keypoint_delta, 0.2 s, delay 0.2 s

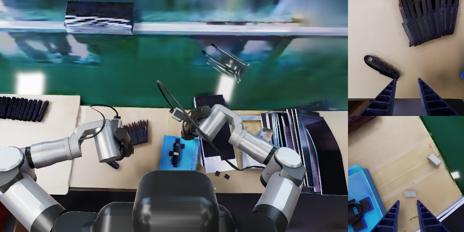R 53 1238 338, -36 91 21, 50 0 87, 29. L -205 1171 214, 0 100 8, 100 0 -1, 38. Camera 1268, 0 95 30, 100 0 0

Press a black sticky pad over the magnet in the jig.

R538465446524511487527511486 L500500500504500500495500500
